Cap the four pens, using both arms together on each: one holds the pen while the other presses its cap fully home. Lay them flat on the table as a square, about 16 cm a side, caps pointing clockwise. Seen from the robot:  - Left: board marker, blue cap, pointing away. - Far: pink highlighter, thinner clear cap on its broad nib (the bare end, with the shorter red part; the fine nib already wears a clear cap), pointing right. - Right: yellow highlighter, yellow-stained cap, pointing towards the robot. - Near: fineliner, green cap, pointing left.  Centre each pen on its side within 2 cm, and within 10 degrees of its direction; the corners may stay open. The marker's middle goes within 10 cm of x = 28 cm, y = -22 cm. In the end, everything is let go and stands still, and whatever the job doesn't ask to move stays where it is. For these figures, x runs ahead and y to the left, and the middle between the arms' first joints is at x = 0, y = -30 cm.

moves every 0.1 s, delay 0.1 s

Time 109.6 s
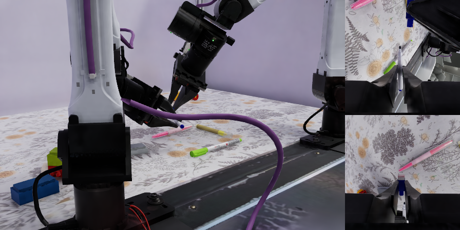C514 R499550455451578539587547516012 L503552432560549563551416518008

R504491501 L503480510508502498492
R504492501 L503482509507502498492
R504496500 L502487506505501499492
R504501500 L502491503503501499492
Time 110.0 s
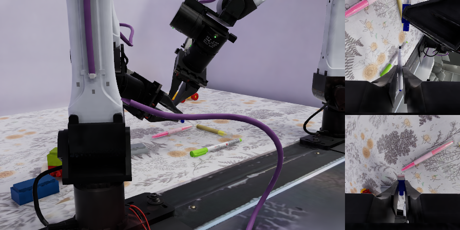C514 R499548455449576540586549516012 L503549434562545564550414513008

R504504500 L501495501
R503504500 L501498500
R501502500
hold
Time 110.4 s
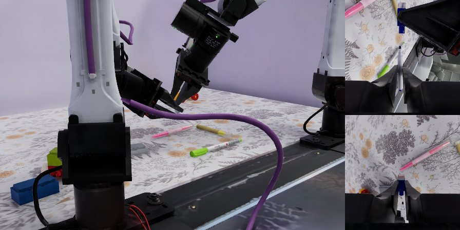C514 R500548455450576541586548516012 L504548434563544564549414511008

hold
hold
hold
hold
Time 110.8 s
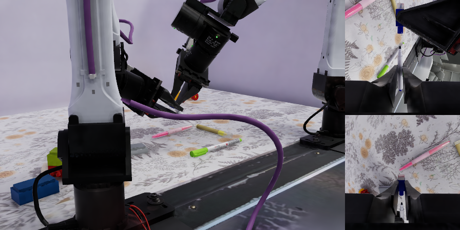C514 R500548455450576541586548516012 L504547435563543565549413510008

hold
R500501495
R500501491
R501501487
R502501486
R502501491
R501500497
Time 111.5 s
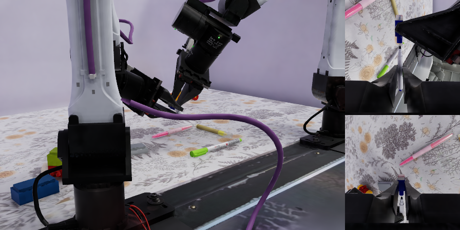C514 R500548452449576540586548518012 L504547435563543565549413510008

hold
hold
hold
hold
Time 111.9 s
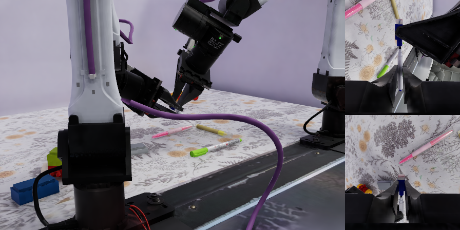C514 R501548451450577540586547518012 L504547435563543565549413510008

R499499500
R499498498
R500498497
R499498496
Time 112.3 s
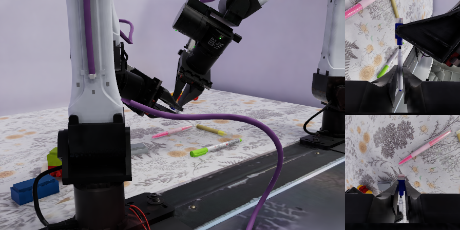C514 R501548451450577541587547516012 L504547435563543565549413510008

R498498496
R498498496
R498498496
R498498496
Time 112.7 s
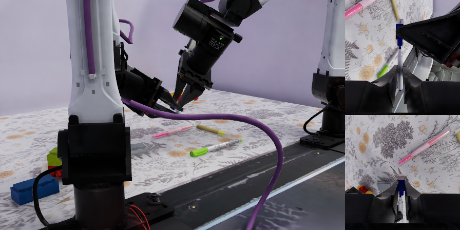C514 R501548451451576542587547516012 L504547435563543565549414510008

R498498496
R498498497
R498498496
R498498497
R498498497
R498498497
R497498497
R498498497
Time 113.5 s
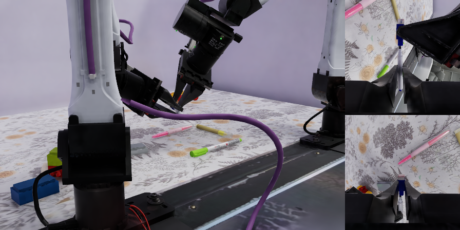C514 R501548451451576542587547516012 L503547435563544565549414511008

R498499497
R499500499
hold
hold
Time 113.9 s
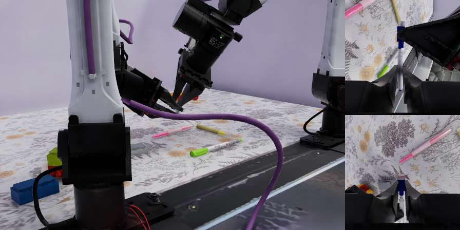C514 R501548450450576542587547517012 L503547435563544565549414511008

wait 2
R499500500
R499500498
R499500497
R500500496
R500500495
R500500494
R501502480496497500490 L493495510504496503492
R501504466492493499490 L487490520509493505492
R502505455488490498490 L480484529513490508492
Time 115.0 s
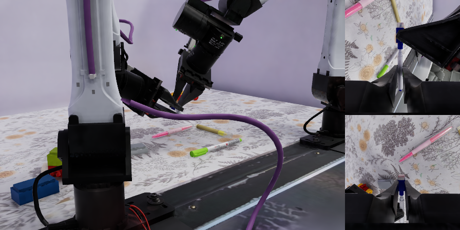C514 R501548449450577541586547517012 L504547435563543565549414511008

R503505449485488498490 L475478536517487510492
R504505447483487497490 L472474540519486510492
R505506442481485497490 L469471544521485511492
R505506442482484497490 L469471544521485511492
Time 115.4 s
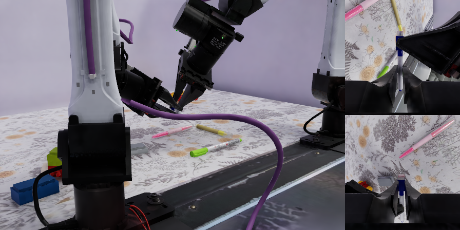C514 R501548447450577540586548516013 L503547435562544565549414511008

R505505442482484497490 L469471544521485511492
R503503464489490498490 L481482527513491507492
R501502485497497499490 L493493511505497503492
R500500491499499500490 L497496505503499501492
R500499498502501500490 L501499499500501500492
R500499497
R500500496
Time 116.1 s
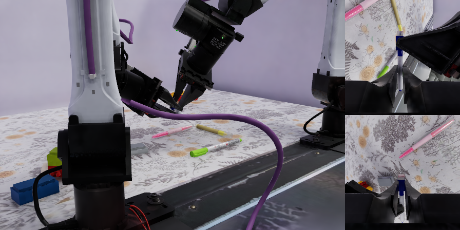C514 R501548447450577540587547516012 L503547435562544565549414511008

R500500496
R500499496
R500499496
R500499497
R500499497
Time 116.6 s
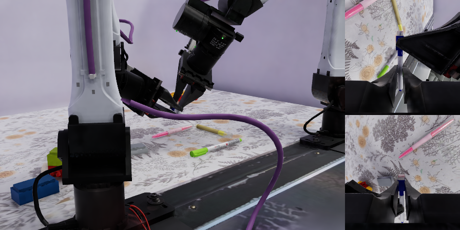C514 R501548447451577541587547516012 L503547435562544565549414511008

R500499497
R499499498 L499499501
R499499498 L499499501
R499499498 L499499501
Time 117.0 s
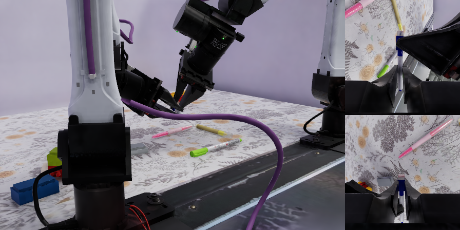C514 R502548446451577542587547516012 L504547434563544564549414511008

R499500498 L499499501
R499500498
R499500498
R499500498
R499500498
R499500498
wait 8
L500499501501499500528
R499499499 L500499501501499500528
L500499501501500500525
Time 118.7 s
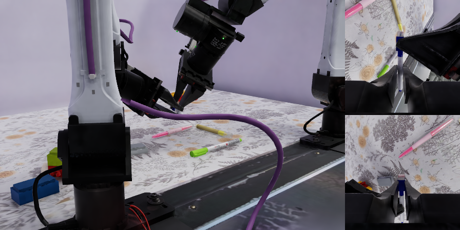C514 R502548446451576542587547516012 L504547434563544564550414511009

R502500510502502499490 L503500496498502498500
R502501509 L497488489498502498500
R502501509 L490476481498502498500
R502501508 L476474467498500498500
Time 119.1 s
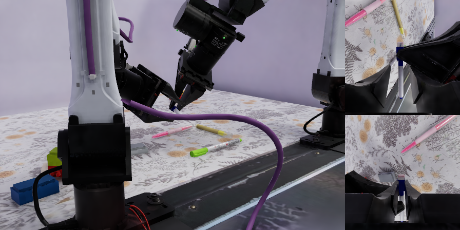C514 R501548443449577538586548518012 L501546436559544567551415511034

R502501508 L469479454498500497500
R498504506505496494490 L469499447495499496507
R493507505508491488490 L475516443491499495507
R485513502513481479490 L489525448489501493508
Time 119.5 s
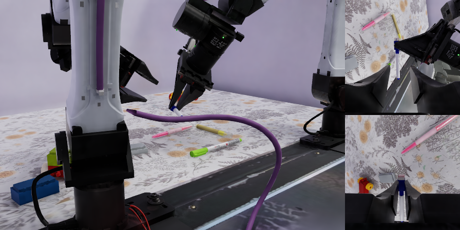C514 R500548444449577539586548519012 L487535429550540577554416508038

R482519500516473471490 L499525454489502492500
R484527500517468467490 L509518466491505492500
R488531500517465464490 L515514475493506492500
R497538501514470468490 L517512481493507492500
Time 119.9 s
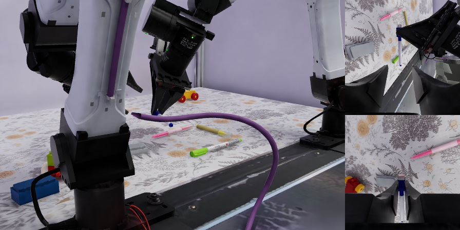C514 R489551443456581538586527542012 L481538421546543578553417514043

R503543502511475473490 L517511483494506491500
R511538503508484481490 L516510484494506491500
R513529504505490487490 L515510485494505492500
R509517504503495493490 L513509487494504492500
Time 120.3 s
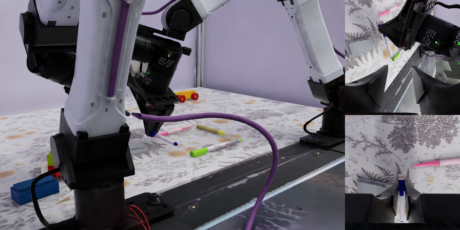C514 R487562443466586537579505562012 L482539420548543577553416514043

R507512503502497496490 L509507491495503494500
R507511503501498496490 L506504495497502496500
R508511503501499496490 L502502498
R509512503501499496490
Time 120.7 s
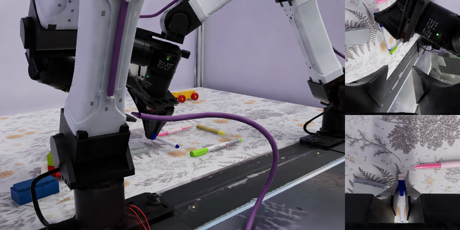C514 R487563443466587537576502565013 L485541416554543573548414516043

R509512503501500496490
R509512504501500496490
R510511504501500495490
R509509503501500496490
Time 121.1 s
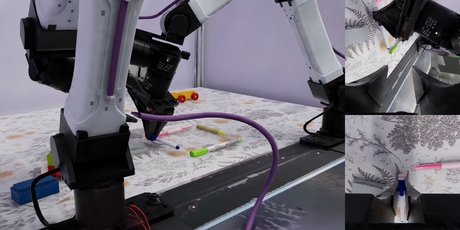C514 R488565443467587537576501565013 L485541416554543572547413516043

R506505501
R504501500
R502499500
hold
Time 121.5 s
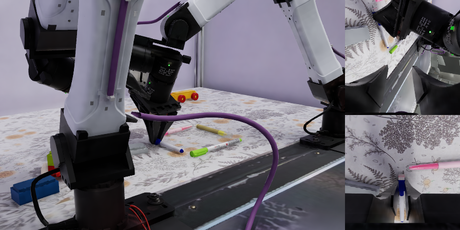C514 R489567444469588537576499565013 L485541416554543572547413516043

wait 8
R499498499
R499498499
R499498499
R499498500
R499498500
R499498500
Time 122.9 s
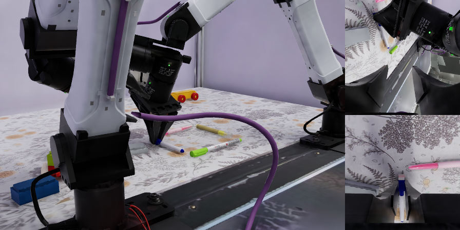C514 R490567444470588537576498565013 L485541416554543572547413516043

R499498500500500501522
R499498500500500501522
R499498500500500501520
hold
R499483500
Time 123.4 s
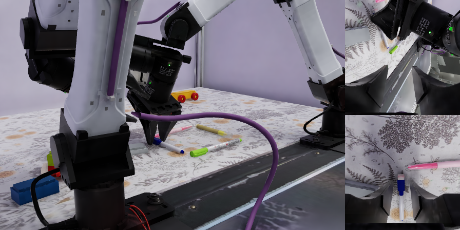C514 R490567444470588538576498565033 L485541416554543572547413516043

R499468500
R501448500500497499500
R500429500499494499500
R512424501496478493520
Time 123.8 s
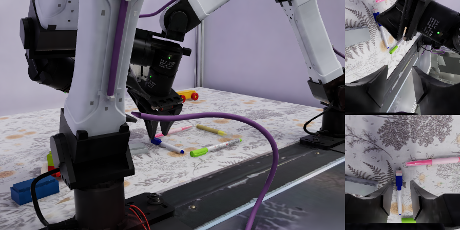C514 R490560444471588538575496566033 L485541416554543572547413516043

R528430504494464485520
R543444507493452480532
R548454507493445479518
R543465503492446483523
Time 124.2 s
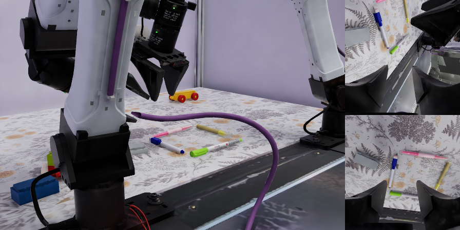C514 R493541445469591528558495581057 L485541416554543572547413516043

R537470499491449488512
R525475497492459493513
R517479497493468496505
R508485496494479499500
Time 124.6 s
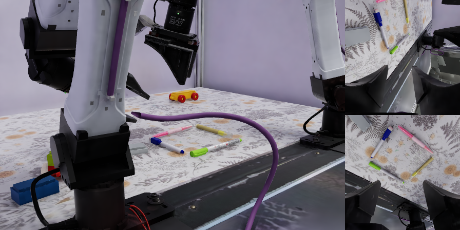C514 R506532448476597507513496599082 L485541416554543572548413516043

R502489496495487500500
R499491496496493502500
R497491497497497503500
R496491498497498503500
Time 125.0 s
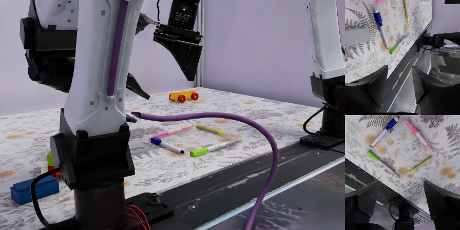C514 R508531447479598502499498600084 L485541416554543572548413516043

R496491498497499503500
R496492498498499503500
R497494499
R499497499
